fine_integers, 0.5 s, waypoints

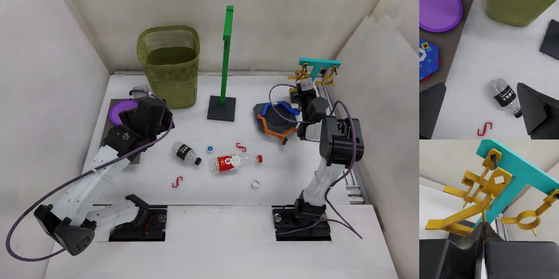R 517 -383 164, 100 -5 8, -8 -86 50, 3. L 271 236 263, 83 18 -53, 29 -95 12, 90. Camera -190 44 943, 50 -1 -87, -1 -100 0
51749,-38253,16350,18342,4429,19607,250,27092,23611,26334,-26753,-4865,-15017,8980

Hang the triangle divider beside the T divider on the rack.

52181,-38119,16506,18378,4402,19610,0,27097,23606,26348,-26749,-4865,-15026,8980
